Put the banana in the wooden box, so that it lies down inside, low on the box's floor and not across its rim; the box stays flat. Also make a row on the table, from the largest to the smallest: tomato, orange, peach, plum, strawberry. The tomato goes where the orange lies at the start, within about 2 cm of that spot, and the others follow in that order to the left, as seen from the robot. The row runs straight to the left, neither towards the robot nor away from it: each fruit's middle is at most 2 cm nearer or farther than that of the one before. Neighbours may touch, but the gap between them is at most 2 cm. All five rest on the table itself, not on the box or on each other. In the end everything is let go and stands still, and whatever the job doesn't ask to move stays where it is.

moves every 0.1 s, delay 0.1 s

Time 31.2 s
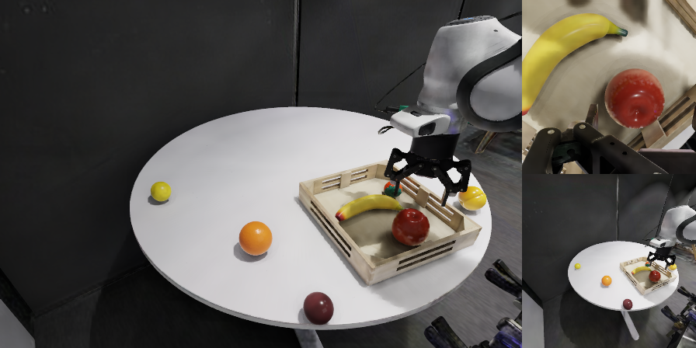C534 R584611381502600497589497455087e636461324

R501500502504495502500
R501500502504495502500
R501500502504496502500
R502500501503496501500
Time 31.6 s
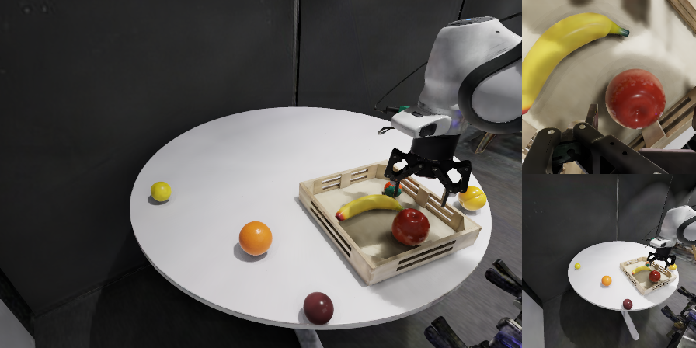C534 R583611382500600498590499456087e636461324

R503499501502498501500
R503498501
R502497501
R501497501
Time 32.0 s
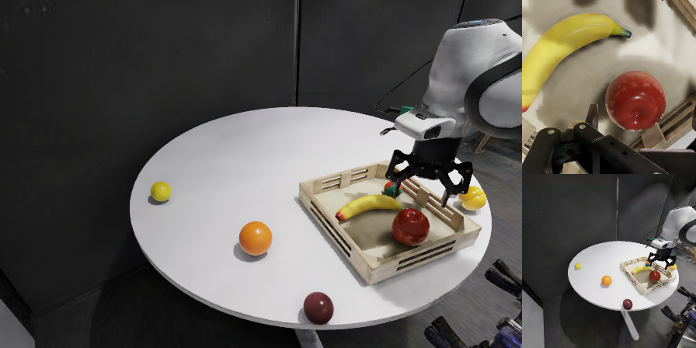C534 R584611382499600500591500458087e636461324

R500498500
R499499499
hold
hold
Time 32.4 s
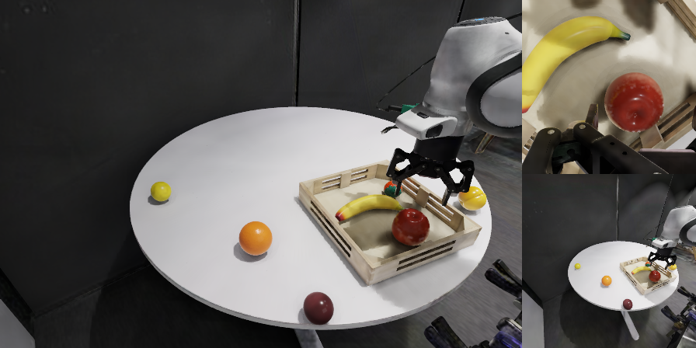C534 R584611382500600500591501458087e636460323

hold
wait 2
R499510500
R498519501
R497532500
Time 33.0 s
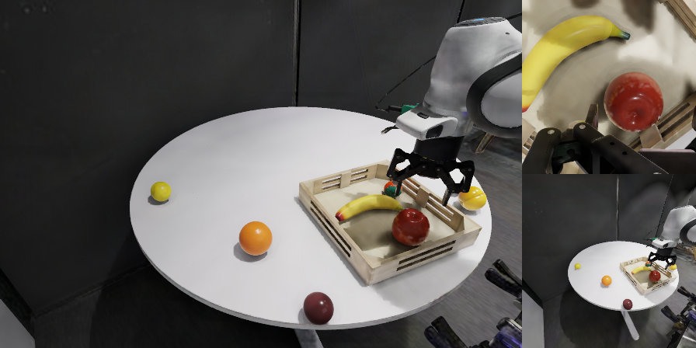C534 R585611382500600501591500459087e636461324

R495541500
R492539499
R491537499
R490533501
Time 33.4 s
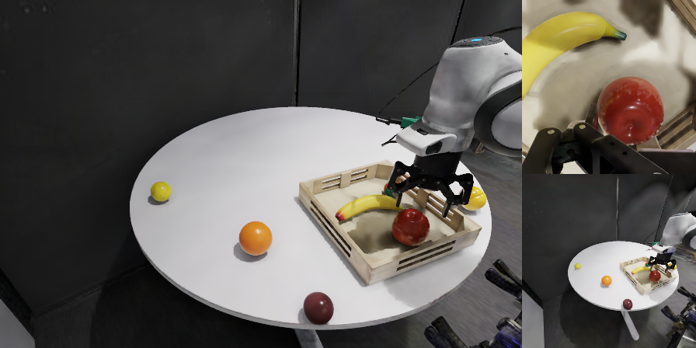C534 R586620380500600501591500459087e635464330

R490529503
R491526503
R492523503
R493519504
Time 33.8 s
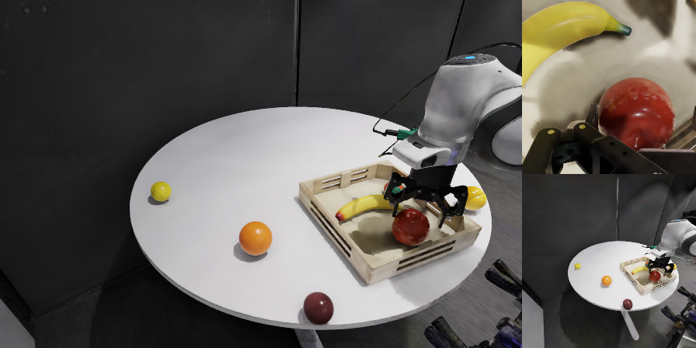C534 R585625380500600500591500459087e634468334

R494517502
R493516501
R493516499
R493517498
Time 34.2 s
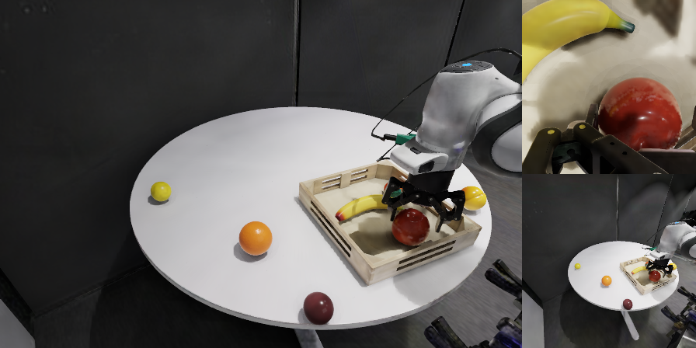C534 R584627379500600500591500459087e633469336

R494515499
R495513501
R496511503
R497510504
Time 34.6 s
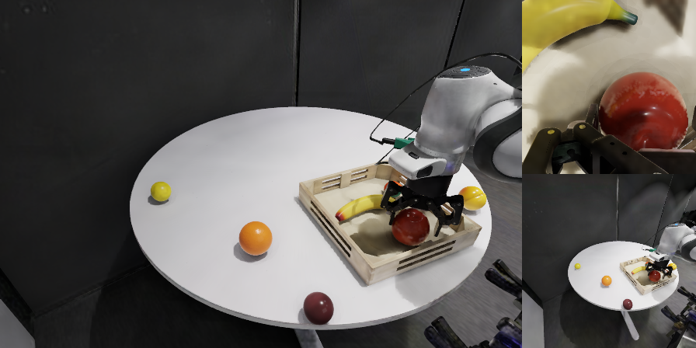C534 R583628378500600500591500459087e632470337

R497510504
R496509503
R497507502499500500460
R498504501500500500460
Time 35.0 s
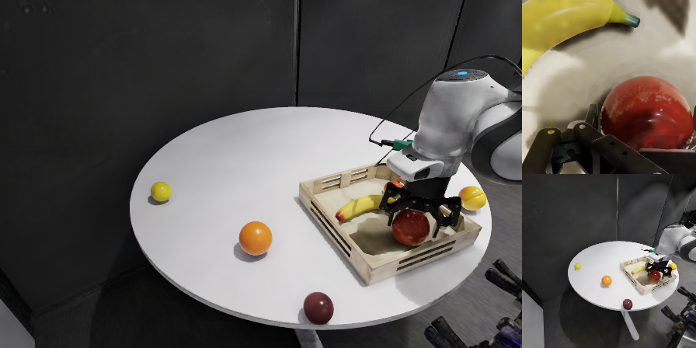C534 R583631379500600500591500458085e631471338

R499501501500500500460
R501499500500500499460
R501500499500500499460
R501500499500500499460
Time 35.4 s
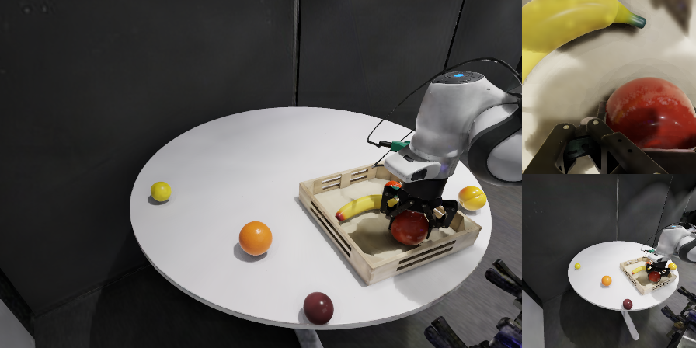C534 R582631379500600500591500458071e631472339

R501500499500500499460
hold
R502500499
R502500499
R502500499
R502500499
R501491500
R501482502
R493467504499502500490
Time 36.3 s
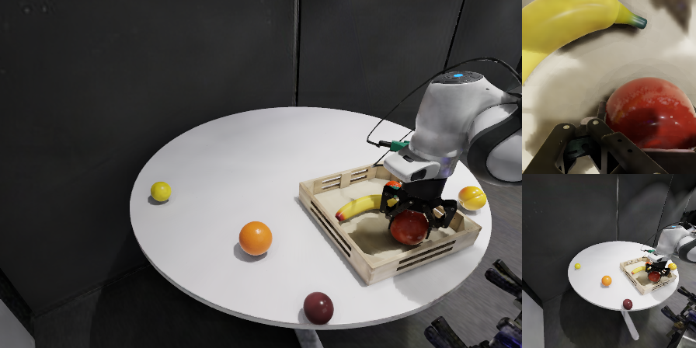C534 R581631380499600501591501458071e631471338

R487452505499504499490
R479448504499506498490
R473449502500507497490
R469459497499508497490
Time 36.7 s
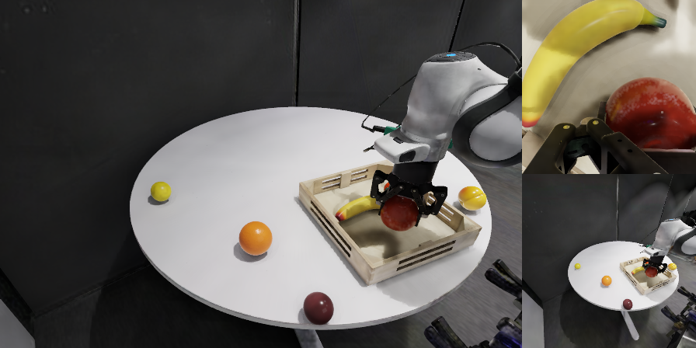C534 R573620383497600501588503452071e632468335

R466468494499509497490
R464477493498510497490
R462482492498510497490
R460486492498510497490
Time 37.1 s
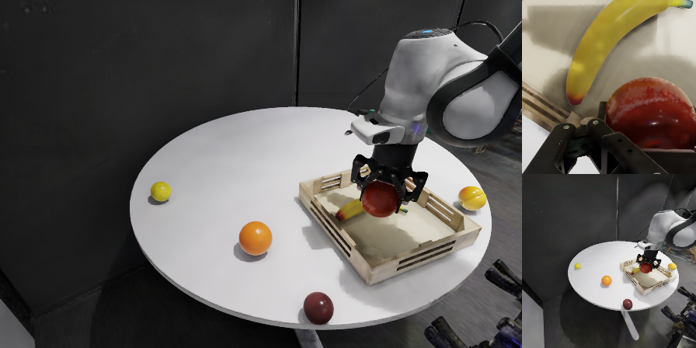C534 R561613383498600502584503445071e628467332

R459489492497511498490
R458493493496511498490
R458496494496511498490
R458500495496511498490
